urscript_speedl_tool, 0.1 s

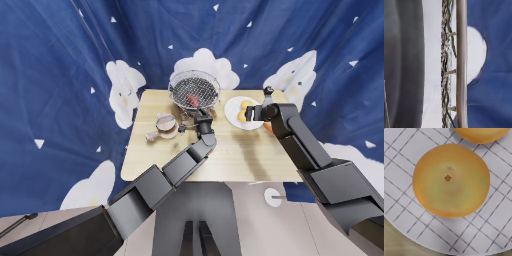R 307 485 336, 0 85 53, 100 1 -1, 95. L 32 441 334, -17 1 99, 1 -100 1, 7. Base. Camera 638, 0 88 48, 100 0 0

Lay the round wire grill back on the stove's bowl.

speedl(in_tool([0.000, 0.000, 0.000, 0.00, 0.00, 0.00]), a=5) # right
rq_move(10) # right
speedl(in_tool([0.008, -0.029, 0.032, 0.14, 0.07, -0.14]), a=5) # left
rq_move(251) # left
set_base([0.000, 0.000, 0.00])
